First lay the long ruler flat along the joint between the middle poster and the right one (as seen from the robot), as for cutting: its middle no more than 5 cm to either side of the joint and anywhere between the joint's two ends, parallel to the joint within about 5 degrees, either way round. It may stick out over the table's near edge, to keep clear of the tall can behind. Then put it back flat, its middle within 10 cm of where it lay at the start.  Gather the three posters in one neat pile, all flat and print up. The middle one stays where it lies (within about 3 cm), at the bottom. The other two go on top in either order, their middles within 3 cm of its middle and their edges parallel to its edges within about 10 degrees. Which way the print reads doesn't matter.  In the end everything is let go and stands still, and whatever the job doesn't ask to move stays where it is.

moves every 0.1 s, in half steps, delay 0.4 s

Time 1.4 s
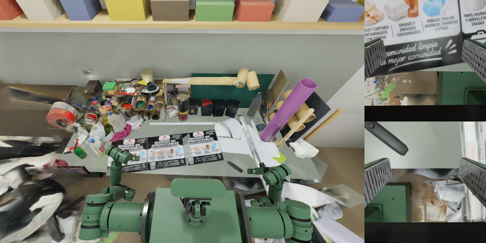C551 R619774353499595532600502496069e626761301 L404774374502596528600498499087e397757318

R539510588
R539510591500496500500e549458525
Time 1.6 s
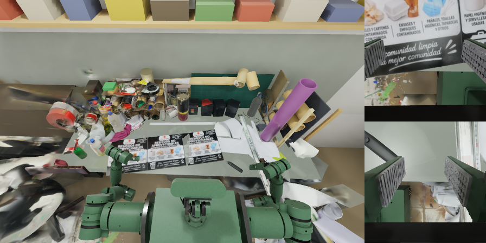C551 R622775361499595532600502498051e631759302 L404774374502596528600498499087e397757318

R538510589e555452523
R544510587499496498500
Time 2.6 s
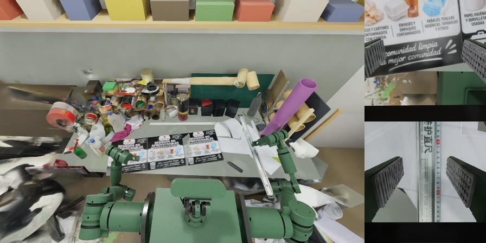C551 R641781409498595533600500506053e653736317 L404774374502596528600498499087e397757318

R494524509
R490548517
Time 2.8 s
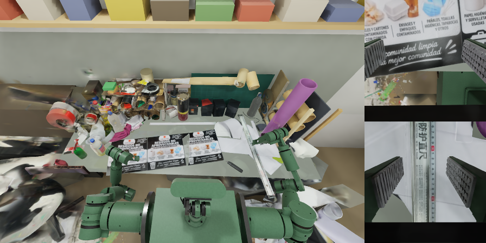C551 R643781411498595532600500506053e655732318 L404774374502596528600498499087e397757318

R491552512e508500491
R493548508500498500500e517494490
R501544502
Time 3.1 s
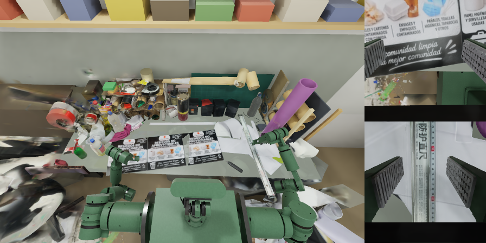C551 R643782412498595532600500506053e655733318 L404774374502596528600498499087e397757318

R502540499
R502522499500500500466
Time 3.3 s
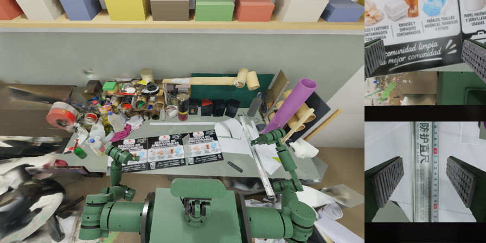C551 R642787414498595533600500507054e654733317 L404774374502596528600498499087e397757318

R499506498500500500466e509490498
R500500500500500500475e510488500
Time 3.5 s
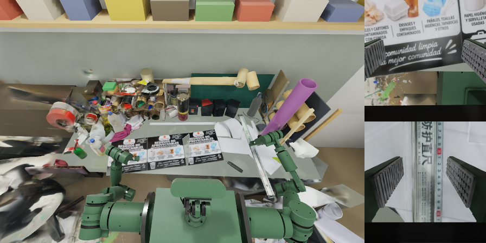C551 R641792415498594533600500507054e656733316 L404774374502596528600498499087e397757318

R503498500500500500487
R500498500500500500487
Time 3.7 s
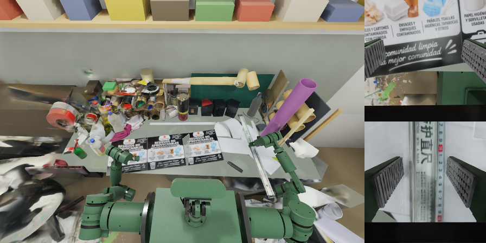C551 R641796415498594533600500507049e656734315 L404774374502596528600498499087e397757318

R500500500500500500487
hold
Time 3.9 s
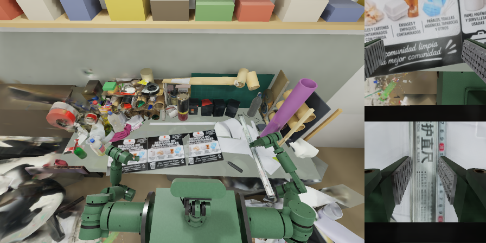C551 R641796415498594533600500507034e657733315 L404774374502596528600498499087e397757318

hold
hold
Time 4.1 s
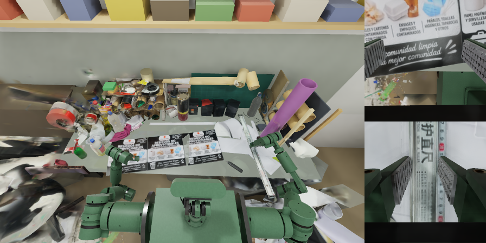C551 R641796415498595533600500507034e657733315 L404774374502596528600498499087e397757318

hold
R510494483
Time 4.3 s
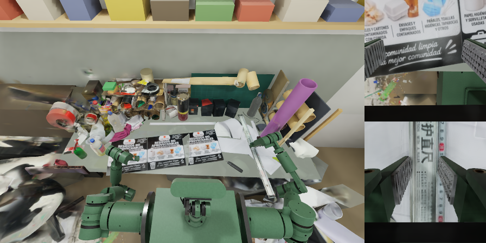C551 R641796415498595533600500507034e657733315 L404774374502596528600498499087e397757318

R521488464
R529488453
R533488447e552480453
R524462462e548464471
R519434476
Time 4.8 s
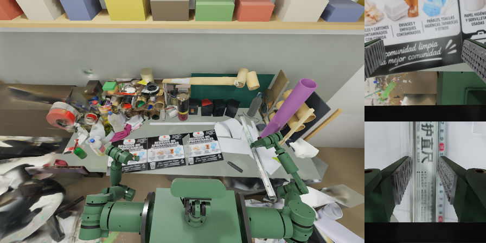C551 R643795412498594533600500508034e659733313 L404774374502596528600498499087e397757318

R490426487
R470428490
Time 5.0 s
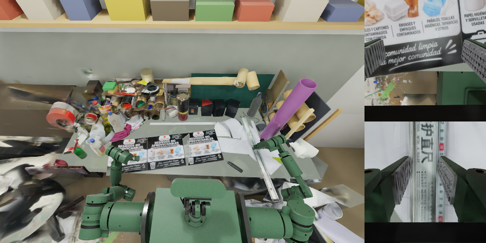C551 R646794407497594533600500508034e663732309 L404774374502596528600498499087e397757318

R428460491
R396490491500496500490
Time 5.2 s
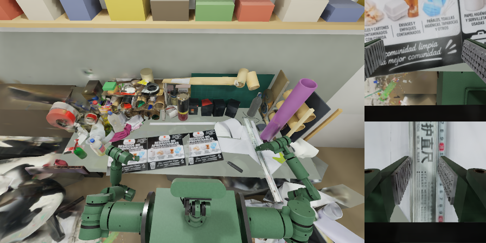C551 R648788403498595532600500507034e668729306 L404774374502596528600498499087e397757318

R386502488
R389502489
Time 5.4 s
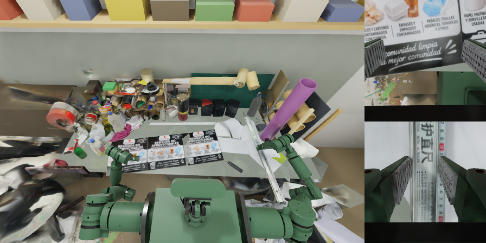C551 R646781401498595532600500507034e668727307 L404774374502596528600498499087e397757318

R386502488500496500490
R386502488
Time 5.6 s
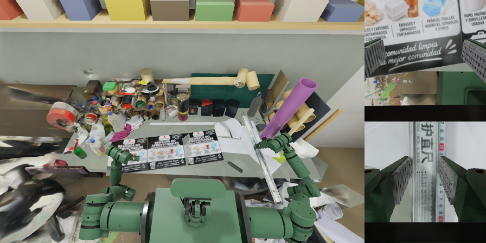C551 R637777400498595532600500507034e666727310 L404774374502596528600498499087e397757318

R386502488
R388502487500496500490e424526535
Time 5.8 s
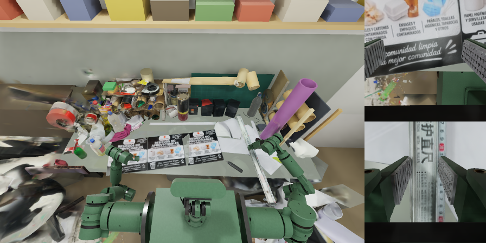C551 R625778399497595532600500508034e662729314 L404774374502596528600498499087e397757318

R386502488e415528534
R380502488501496502490
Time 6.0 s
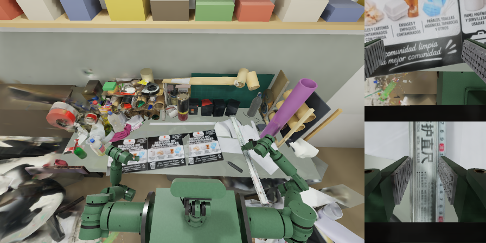C551 R613778397497595532600500509034e656730318 L404774374502596528600498499087e397757318

R385502487
R386502488
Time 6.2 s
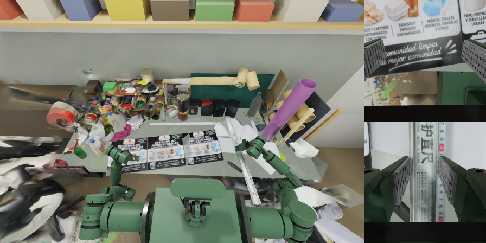C551 R601778396497595532599500510034e649732322 L404774374502596528600498499087e397757318

R385502487500496500490e401510522
R388502487e400510513
